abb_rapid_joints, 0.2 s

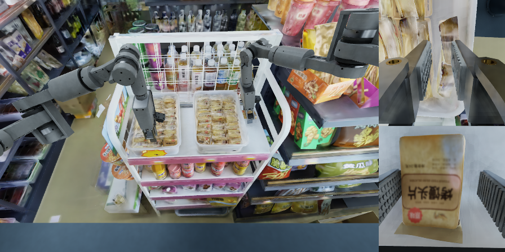R joints -16 83 15 -28 74 80 121, 630 -283 17, 1 -26 -96, -100 -3 0, 67. L joints 20 89 -42 -90 -65 109 1, 441 130 119, 0 -1 -100, -100 -4 0, 18. Torso joints 372. Base. Head 0 52. Camera 56 -6 666, 62 0 -79, 0 -100 0
T_ROB_R: MoveAbsJ [-15.7,83.1,15.5,-27.9,73.7,79.8,121.5], vmax, fine, tool0;
T_ROB_R: g_MoveTo 67.4;
T_ROB_L: MoveAbsJ [20.2,89.5,-41.7,-89.7,-64.9,108.9,1.2], vmax, fine, tool0;
T_ROB_L: g_MoveTo 18.3;
Set_torso [372.0];
Set_base [0.0,0.0,0.0];
Set_head [0.0,51.7];

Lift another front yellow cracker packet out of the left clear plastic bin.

T_ROB_R: MoveAbsJ [-15.7,83.0,15.5,-28.4,73.8,80.3,121.5], vmax, fine, tool0;
T_ROB_R: g_MoveTo 69.1;
T_ROB_L: MoveAbsJ [21.9,89.6,-40.4,-89.0,-63.4,107.1,2.1], vmax, fine, tool0;
T_ROB_L: g_MoveTo 20.1;
Set_base [-0.1,0.0,0.0];
Set_head [0.0,51.6];
